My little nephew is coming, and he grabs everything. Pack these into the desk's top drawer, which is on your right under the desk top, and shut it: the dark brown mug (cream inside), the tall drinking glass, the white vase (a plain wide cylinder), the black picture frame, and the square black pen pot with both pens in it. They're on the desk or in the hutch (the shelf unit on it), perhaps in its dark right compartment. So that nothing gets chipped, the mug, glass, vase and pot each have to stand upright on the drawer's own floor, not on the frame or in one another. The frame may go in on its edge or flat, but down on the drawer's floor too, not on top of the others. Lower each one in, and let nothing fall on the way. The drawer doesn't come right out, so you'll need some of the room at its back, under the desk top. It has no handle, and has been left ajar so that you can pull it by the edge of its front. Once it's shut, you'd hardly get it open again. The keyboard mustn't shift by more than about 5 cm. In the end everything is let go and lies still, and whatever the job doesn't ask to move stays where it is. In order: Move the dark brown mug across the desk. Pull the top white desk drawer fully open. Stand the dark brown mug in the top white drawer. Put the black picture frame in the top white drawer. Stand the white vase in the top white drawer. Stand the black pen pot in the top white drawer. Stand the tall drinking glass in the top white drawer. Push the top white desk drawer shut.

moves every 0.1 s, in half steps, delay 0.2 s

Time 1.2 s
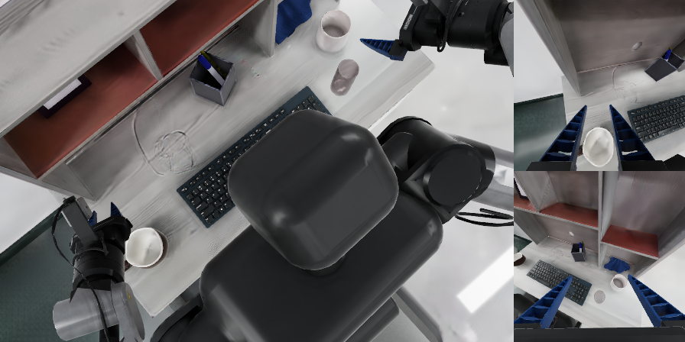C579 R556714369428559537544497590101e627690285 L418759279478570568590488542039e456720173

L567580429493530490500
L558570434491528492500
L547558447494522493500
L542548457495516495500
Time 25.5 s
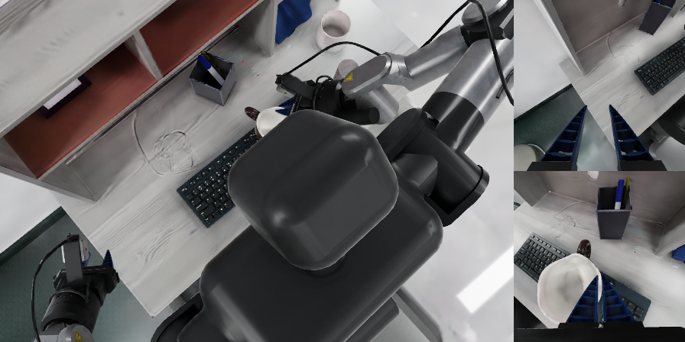C579 R516786346438577516534508594005e602683344 L412763257493579561599500511038e453701161

R637510486497526497496
R637508486497526497496
R638510488498526494496
R637510486498528494496
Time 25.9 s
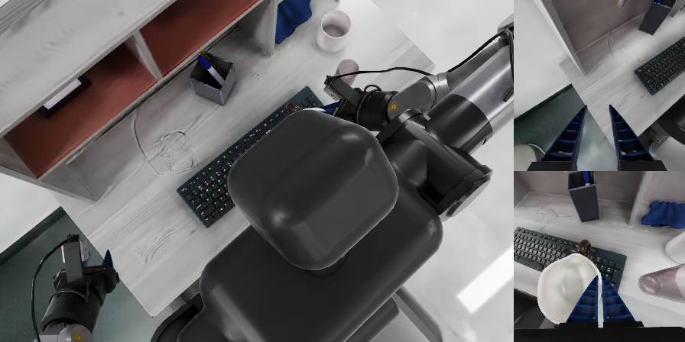C579 R545787345442576528554510584005e613674335 L412763257493579561599500511038e453701161

R634514483499528496496
R634520483499528496496
R631528484499530498496
R627532480499530498496
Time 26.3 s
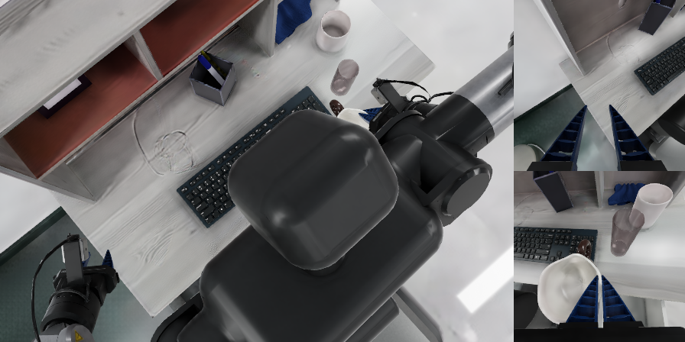C579 R568788344449577538569509572005e616671332 L412763257493579561599500511038e453701161

R617532481501528496496
R608532484503524495496
R585526486504520493496
R573520487506516490496
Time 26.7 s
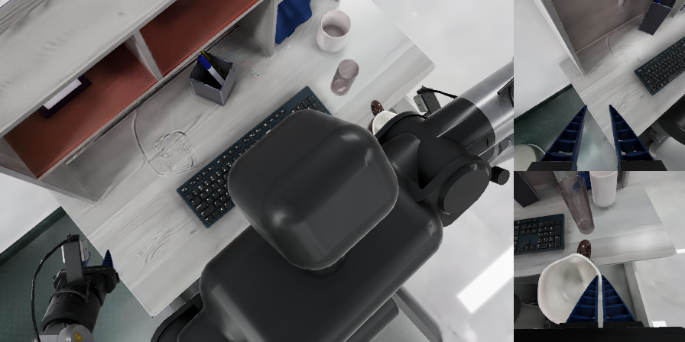C579 R593794342460577549582507556005e620675326 L412763257493579561599500511038e453701161

R549514490505512495496e514516469
R537512492503508495496e511512474
R519506495
R507502496
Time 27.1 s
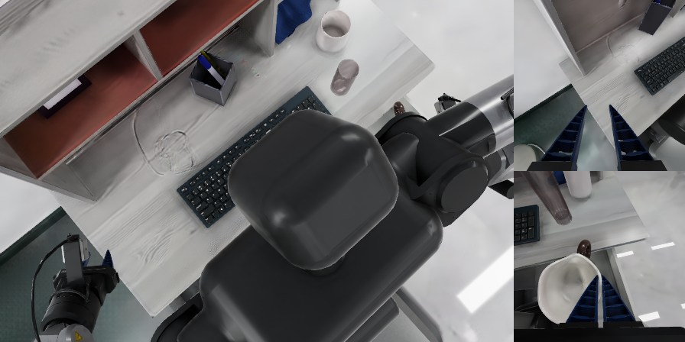C579 R606798341469577555588501548005e622680321 L412763257493579561599500511038e453701161

hold
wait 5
R502522499
R506546500502500499496
R503566503
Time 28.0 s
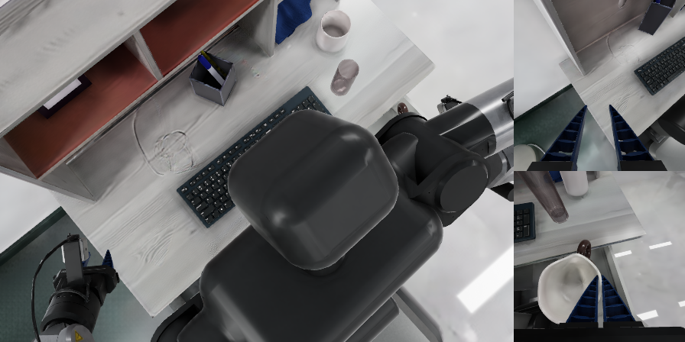C579 R608799340471577556589500547005e623681318 L412763257493579561599500511038e453701161

R499576502
R495582504
R495582504
R495580504
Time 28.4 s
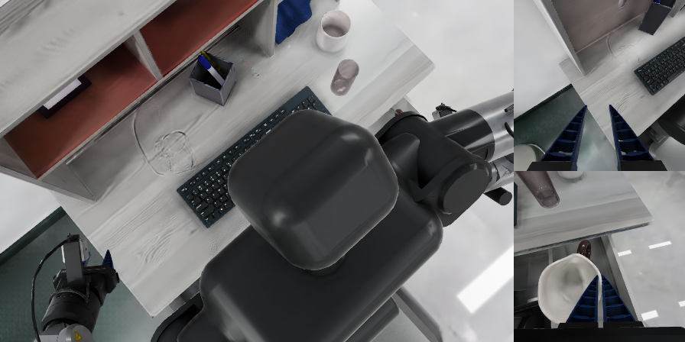C579 R609813340471577557589499546005e622693313 L412763257493579561599500511038e453701161

R495580504
R493572506
R492566509
R478542525
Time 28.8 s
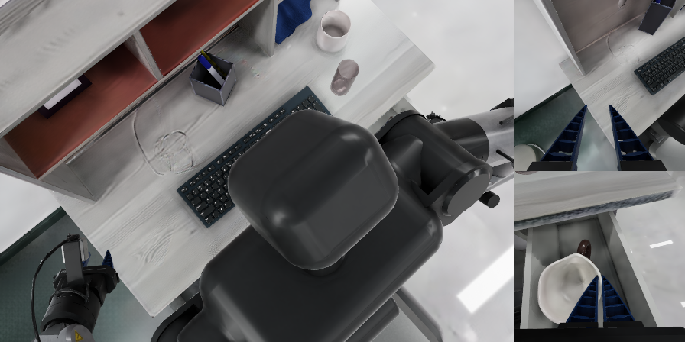C579 R609829340471577557589500546005e617708307 L412763257493579561599500511038e453701161

R463522538
R456508550
R454502550
R463498546
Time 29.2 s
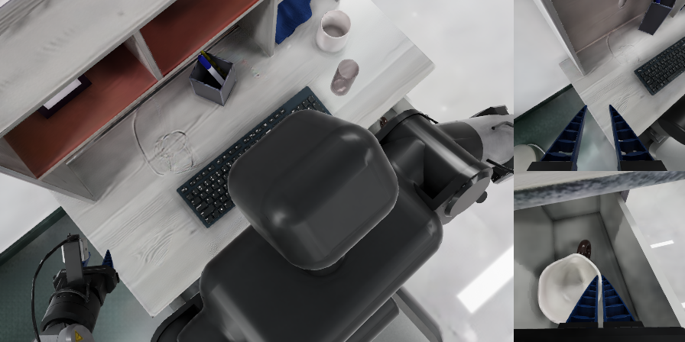C579 R605837344471577556588499547005e611717306 L412763257493579561599500511038e453701161

R469500538
R484504523
R491508513
R497506505500500500520
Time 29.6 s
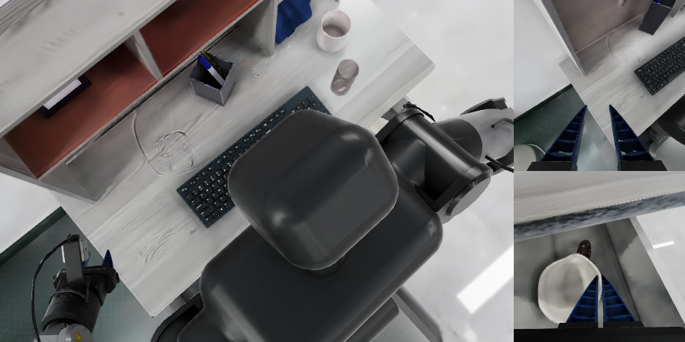C579 R598837351471577556589499547005e610717310 L412763257493579561599500511038e453701161

R496504501500500500520
R496502501500500500514
hold
hold
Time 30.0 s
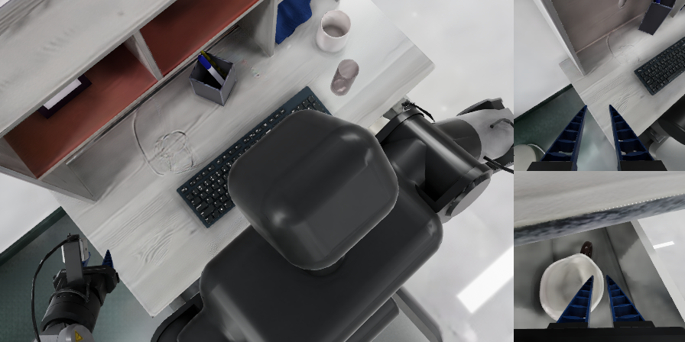C579 R598838352471577557589499546023e609718310 L412763257493579561599500511038e453701161

hold
hold
hold
hold
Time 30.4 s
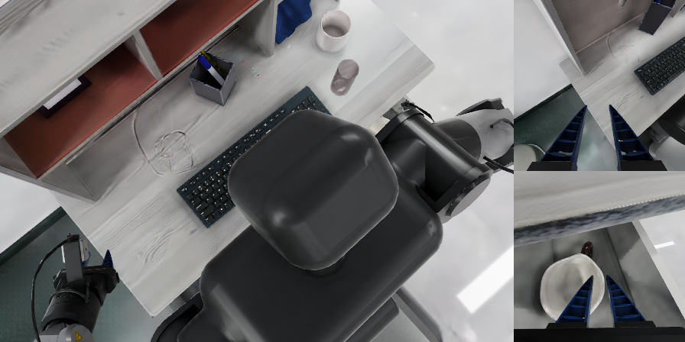C579 R597838352471577557589499546023e610717310 L412763257493579561599500511038e453701161

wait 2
R504478493
R507456488
R515440479500500500540
R509434474501498502540
R487436468502494508540
R465438466505490511526
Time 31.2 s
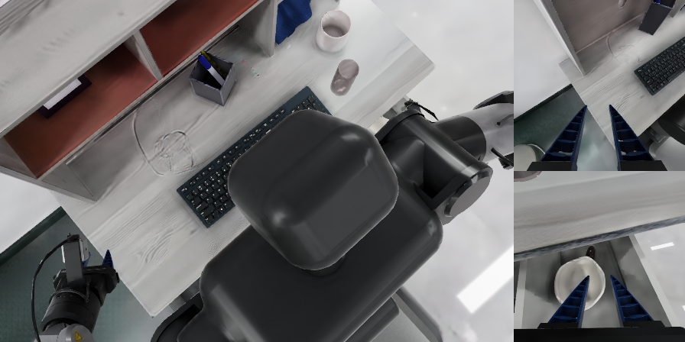C579 R597828349470576557588500547056e616708312 L412763257493579561599500511038e453701161

R440432459509484516513
R427422454511480518500
R415422456511480518500
R408424462509482518500
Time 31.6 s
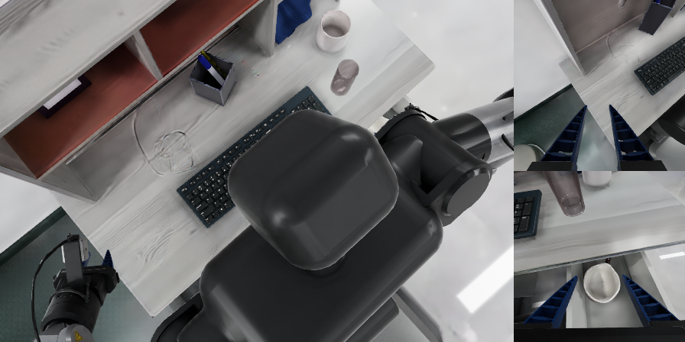C579 R588815343458570558583505555081e620701312 L412763257493579561599500511038e453701161

R400428470510484520500
R399432473512484520500
R394432478511484518500
R393434481511484518500
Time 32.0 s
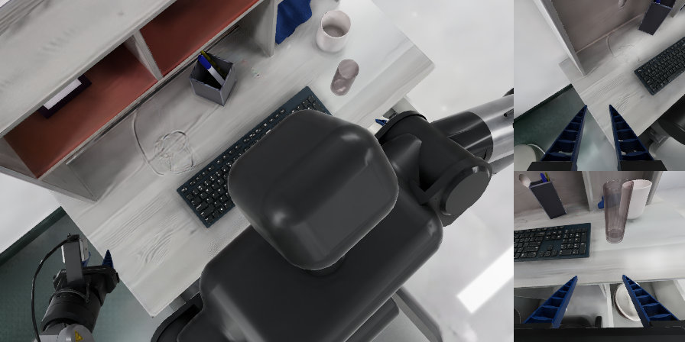C579 R567800336441558557574510566081e621697313 L412763257493579561599500511038e453701161

R390432486511484518500
R386432487511484518500
R384432487512484520500
R384432487512486520500
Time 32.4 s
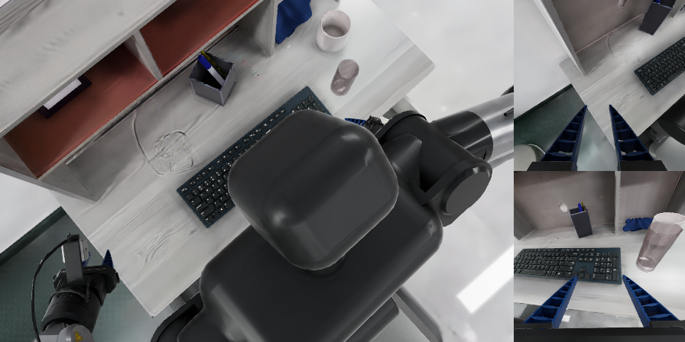C579 R545787332429546554565512575081e621697314 L412763257493579561599500511038e453701161

R387432489513486517500
R387430489511484518500
R387430489511484518500
R387428489514486519500
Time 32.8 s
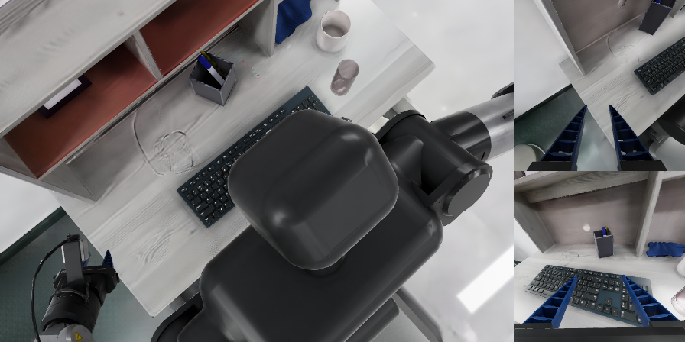C579 R522774329418532548554511583081e618702315 L412763257493579561599500511038e453701161

R388428488512486520500
R388428488511486518500
R389426490513486517500
R390424488513486517500
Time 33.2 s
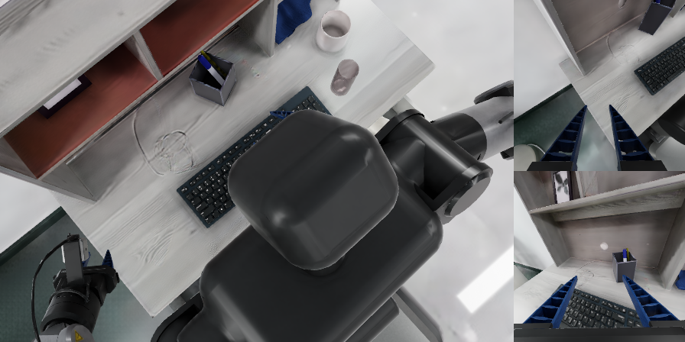C579 R499760327411518541543509590081e613709316 L412763257493579561599500511038e453701161

R390422488513486517500
R390420486513486517500
R390420486513488515500
R392420485511488516500
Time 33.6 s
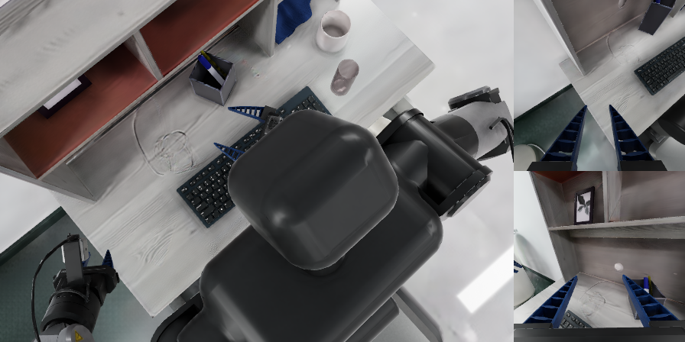C579 R477746324406505532533504594081e603719317 L412763257493579561599500511038e453701161

R391418483510490514500
R394422484510494512500
R392422485505498509500
R392426487
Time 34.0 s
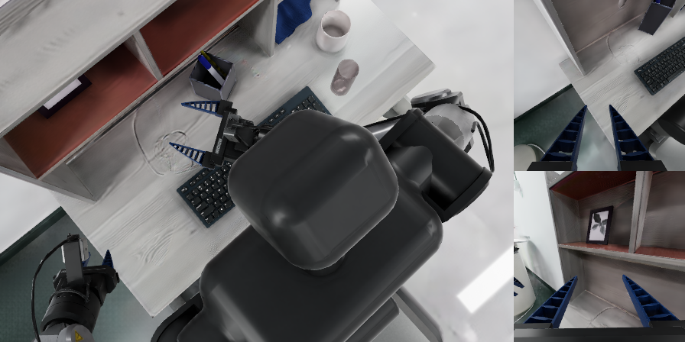C579 R455731321403495525526498597081e586729320 L412763257493579561599500511038e453701161

R399438495500502500500
R405450508497504497500
R422468518496504493500
R434472525496504495500
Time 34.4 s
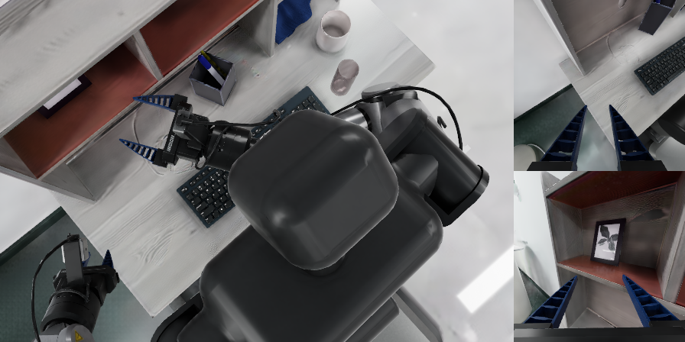C579 R432718320404496527527499596081e561731326 L412763257493579561599500511038e453701161

R455482525497502497500
R470488519499502496500
R484496511
R495496504
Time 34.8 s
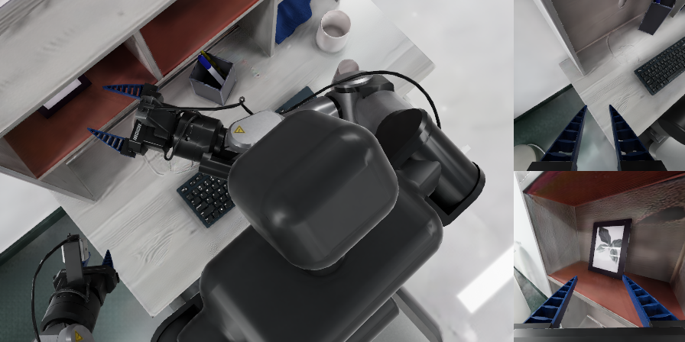C579 R422715324404499528528500596081e549729329 L412763257493579561599500511038e453701161

hold
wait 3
R483500515500492500509
R466498526500482500509
R465496543502490499505
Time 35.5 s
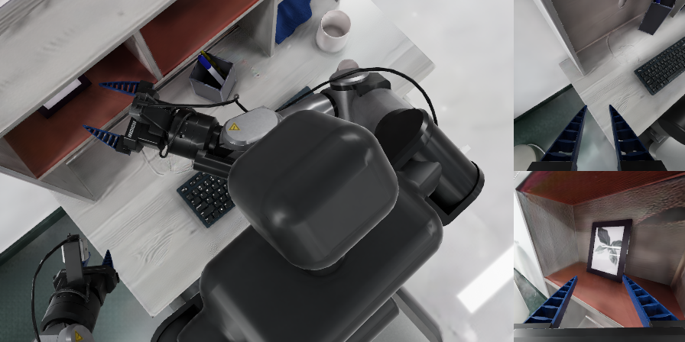C579 R420714324403500526526501597085e546726331 L412763257493579561599500511038e453701161

R467496545502496501500
R468498534
R472500533
R473498516
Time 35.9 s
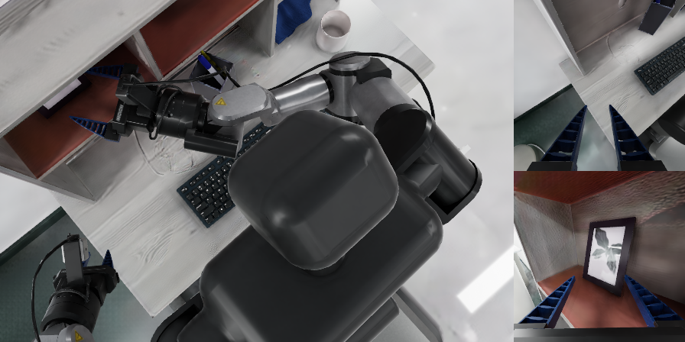C579 R413714331402500520520500598089e544722336 L412763257493579561599500511038e453701161

R473498506
R473500501
R474500503
R484498501500500500460
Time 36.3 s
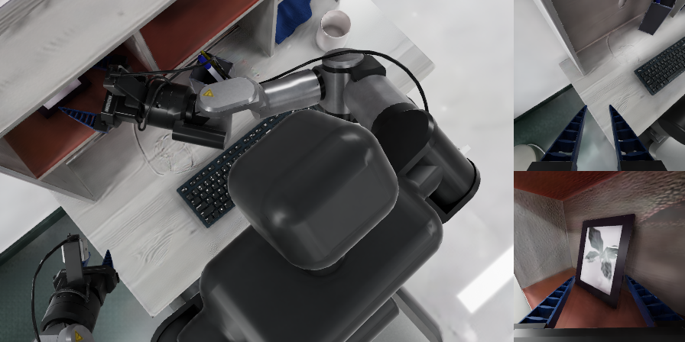C579 R407714335402500520520500598089e540720337 L412763257493579561599500511038e453701161

R496498499500500500460
R499500498500500500460
R499500498500500500460
R499500498500500500460
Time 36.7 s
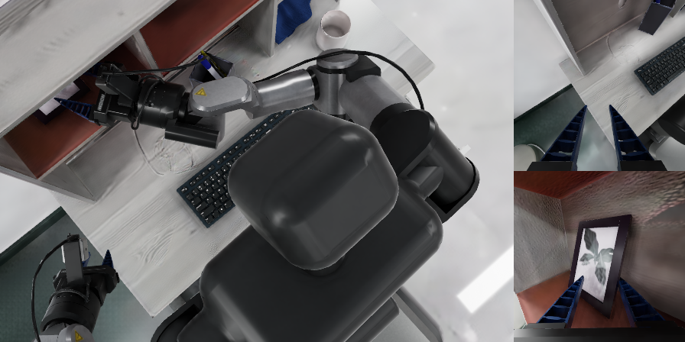C579 R405714335402500520520500598051e538719336 L412763257493579561599500511038e453701161

R499502498500500500470
R500502500500500500487
R500500500500500500486
R500500500500500500486
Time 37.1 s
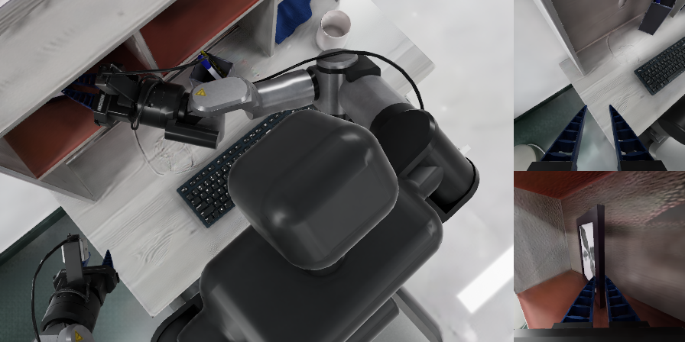C579 R405714335402500520520500598015e538719336 L412763257493579561599500511038e453701161

R509498489
R519496478
R523492473
R526492474
R527492471
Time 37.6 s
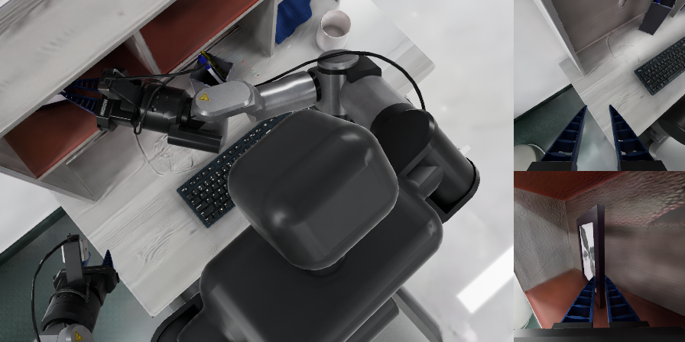C579 R408713331402500521521500598015e539720336 L412763257493579561599500511038e453701161

R529492469
R537488460
R545488452
R555488453500494500490
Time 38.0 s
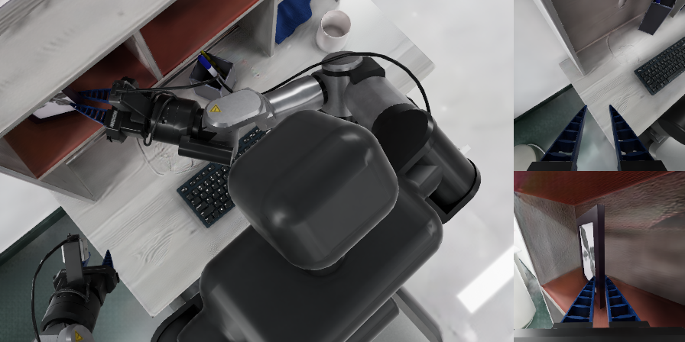C579 R413712326402500521521500598015e542721336 L412763257493579561599500511038e453701161

R563492459499490498490
R582496475499482498490
R598498478499474498490
R603502489501476496490
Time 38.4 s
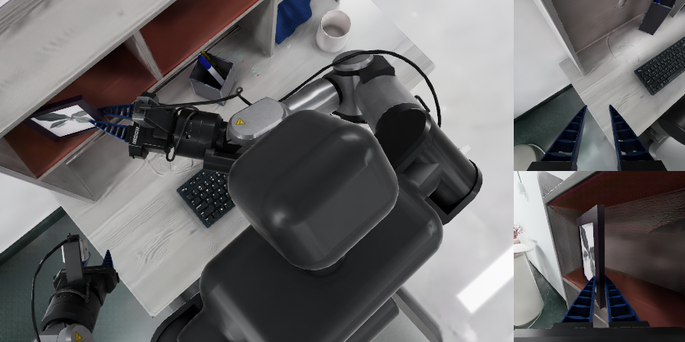C579 R425710317401500515515500599015e551721338 L412763257493579561599500511038e453701161

R601500488501476498490
R585500490501478498490
R571502494501482498490
R549500496501488498490
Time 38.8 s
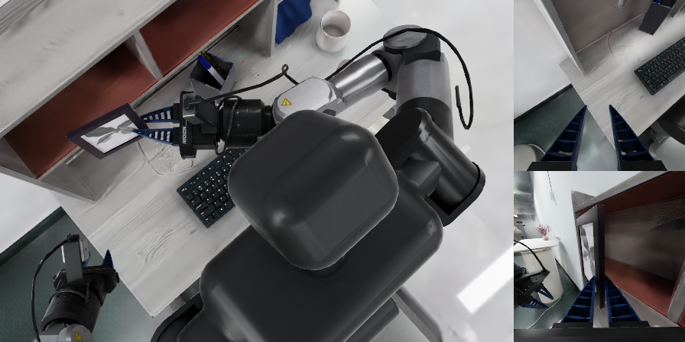C579 R444710313400502496496501600015e572712345 L412763257493579561599500511038e453701161

R537500498501492498490
R518496499
R506498500
hold
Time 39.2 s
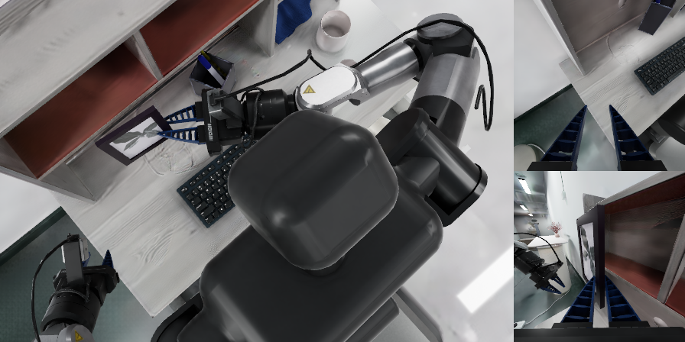C579 R454710312401504488488501599015e584705347 L412763257493579561599500511038e453701161

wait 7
R502496499e503502497
R503488497497498505490e508508491
R505476496493496510490e513514486
R508468498490496515490e519520478
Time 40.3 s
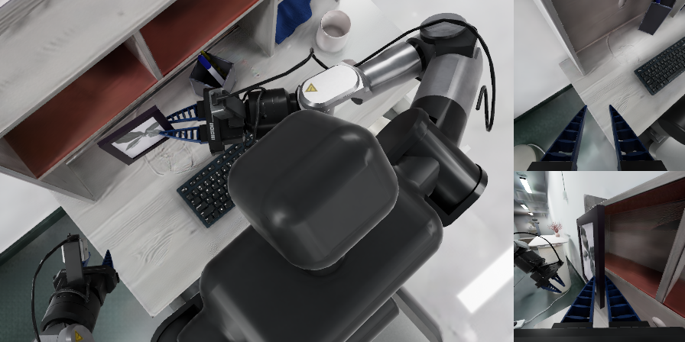C579 R454709312401503487487500599015e585705346 L412763257493579561599500511038e453701161

R513464501488496516490e525526470
R521464500488496516490e531528462
R529468506490496515490e539528454
R536482509493494510490e545528446
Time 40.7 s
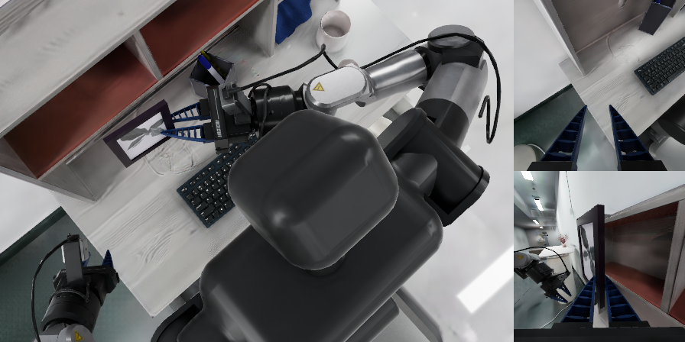C579 R457702310402491483483505598015e590709341 L412763257493579561599500511038e453701161

R542500515495496504490e549524438
R546524522495498495490e555520430
R551554527498500486490e558516419
R563588538503506472490e562508410
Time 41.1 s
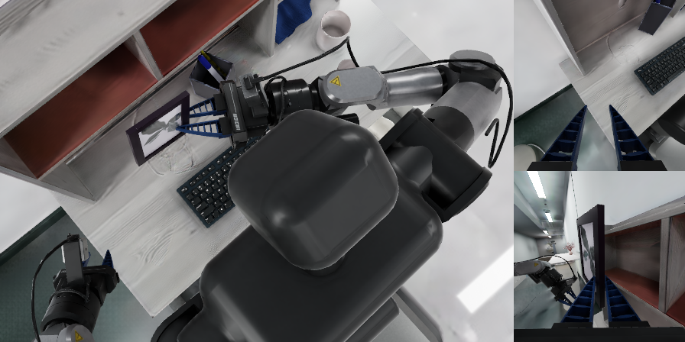C579 R465698311404484478477508597015e599713330 L412763257493579561599500511038e453701161

R574616548501510460490e562494405
R591638555498514451490e559484406
R614660563495522439490e556474403
R644674569492528427490e553462402
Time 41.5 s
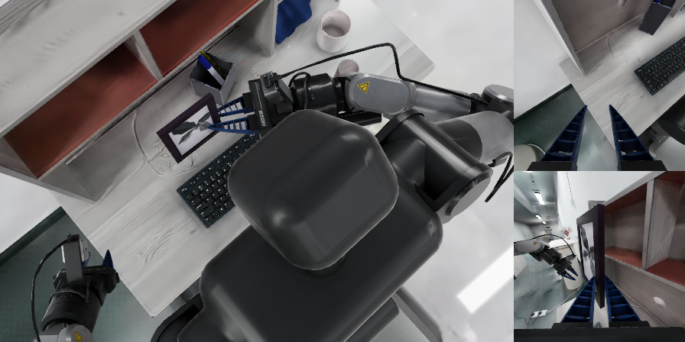C579 R478717317402507480481511597015e611714313 L412763257493579561599500511038e453701161

R680672569490534422490e546454406
R716662565489540418490e540446407
R746640553486546415490e534438414
R765610539487550416490e525436420
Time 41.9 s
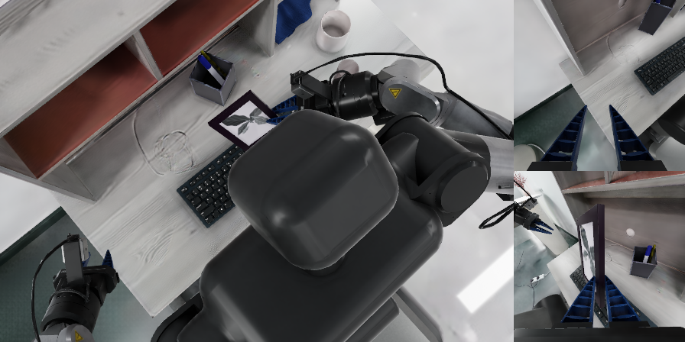C579 R510753330417556496509519598015e621706295 L412763257493579561599500511038e453701161

R771572523488550420490e517436429
R764536506489550426490e511436437
R744506495493548433490e507440444
R714486485496542443490e503446453
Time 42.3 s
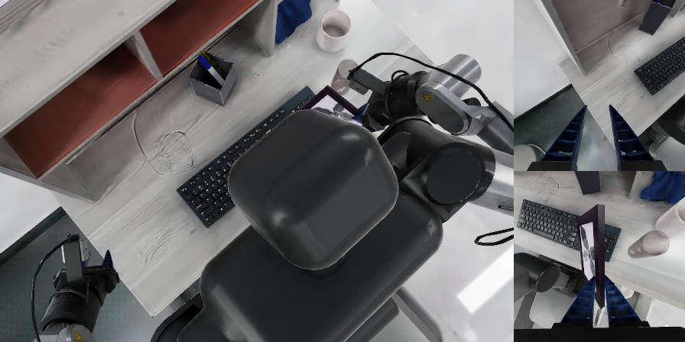C579 R564773338465593510551509586015e625694280 L412763257493579561599500511038e453701161

R669474481497534453490e500456465
R624472481498526465490e499468475
R570482489501514481490e498480484
R527494494500506494490e499492490
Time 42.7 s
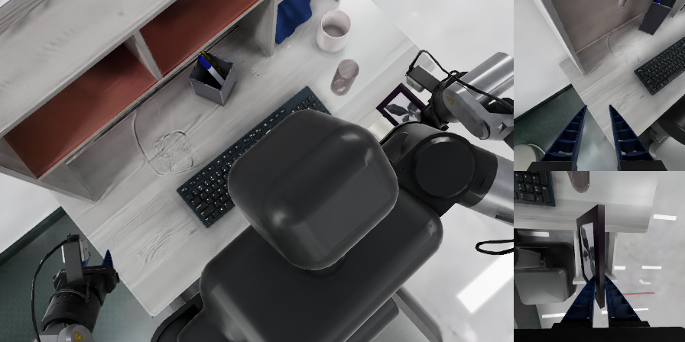C579 R607769335510599512573485567015e626683271 L412763257493579561599500511038e453701161

R505500496
hold
hold
hold
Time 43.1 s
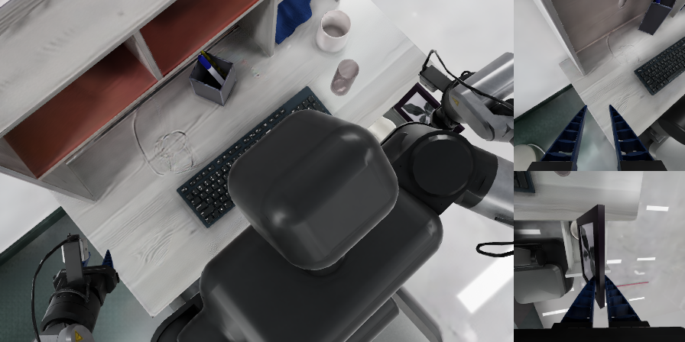C579 R611768334513598512573482565015e626682270 L412763257493579561599500511038e453701161

R508522506501502498490
R516542512505502495490
R521568521508502491490e501524518
R526586524510502491490e498536521
R524592518507498490490
R517592516506500492490
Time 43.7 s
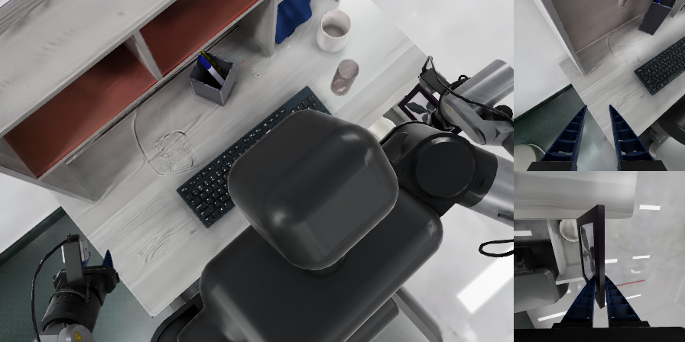C579 R615778338519597516573475563015e626687272 L412763257493579561599500511038e453701161

R505590509
R499586504
R496582501
R494582502
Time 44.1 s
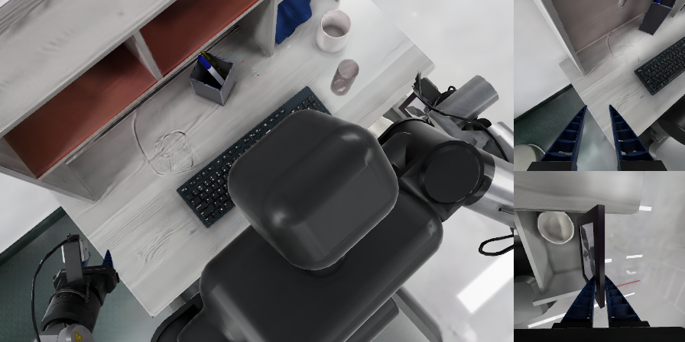C579 R620796341524595520572468562015e623698274 L412763257493579561599500511038e453701161

R494582500
R494582500
R494578500
R492572502
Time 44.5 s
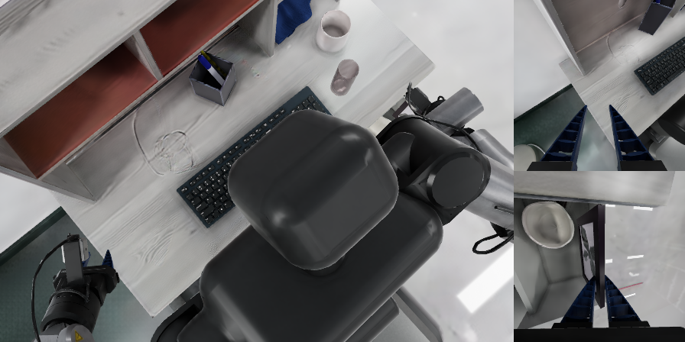C579 R620812341524595520572469562015e619707277 L412763257493579561599500511038e453701161

R482550518
R471532531
R461514546
R458506549
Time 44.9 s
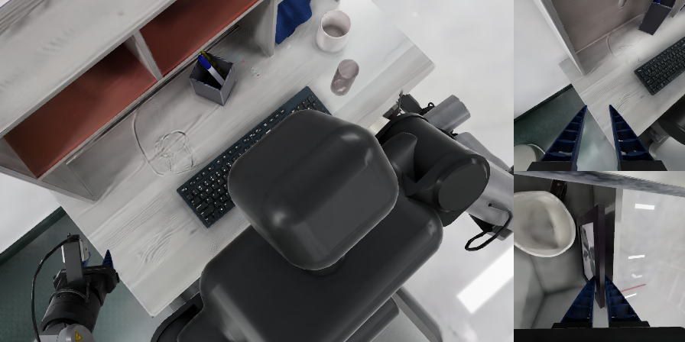C579 R618824342524595520572469562015e614716281 L412763257493579561599500511038e453701161

R457502554
R461502553
R470500542
R476500534
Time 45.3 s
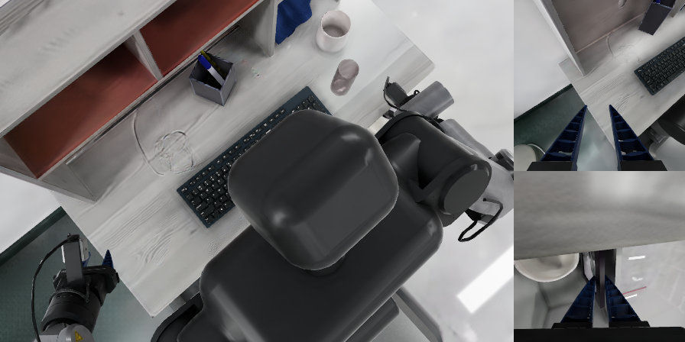C579 R609826352524595519572469562015e610721288 L412763257493579561599500511038e453701161

R488500518
R496500507
hold
hold
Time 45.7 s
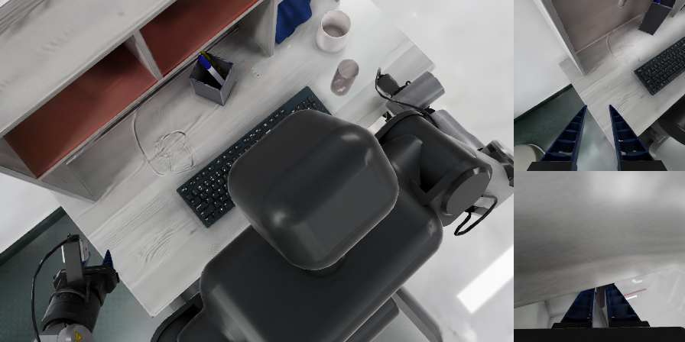C579 R606826356523595520572469562015e608723292 L412763257493579561599500511038e453701161

R501502502
R501504502
R499504502
R499506502
R499506502
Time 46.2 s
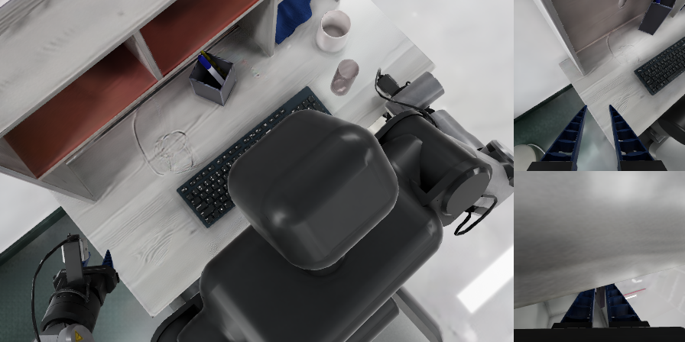C579 R607827356524595520572469562015e608723292 L412763257493579561599500511038e453701161

R498506501
R500500500
hold
hold
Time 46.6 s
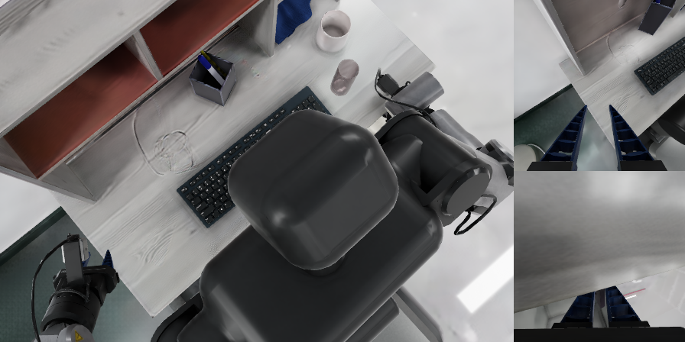C579 R607827356524595520572469562015e607723292 L412763257493579561599500511038e453701161

hold
R500500500500500500514
R500500500500500500505
hold
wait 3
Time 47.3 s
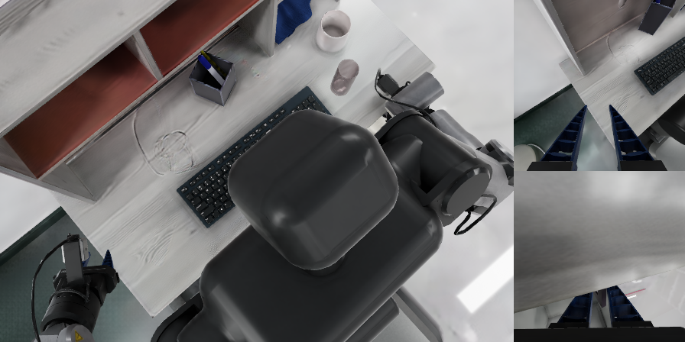C579 R607827356524595520572469562020e608723292 L412763257493579561599500511038e453701161

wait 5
R500484500
R500466500
R502456501
R502454501
R498450509499496502540
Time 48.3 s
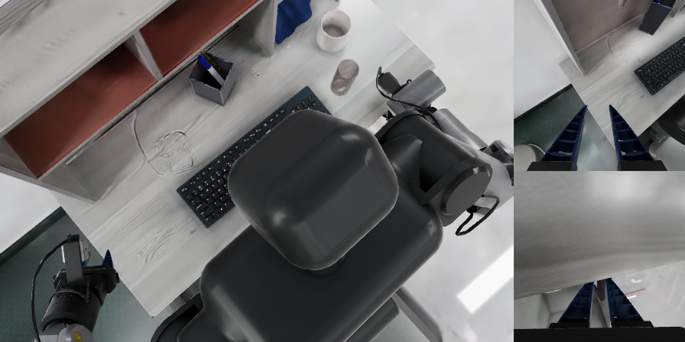C579 R606823356524595520572469562020e609721292 L412763257493579561599500511038e453701161

R494444516496494507540
R488430537495490512540
R481416551494484516540
R463416573497484520537
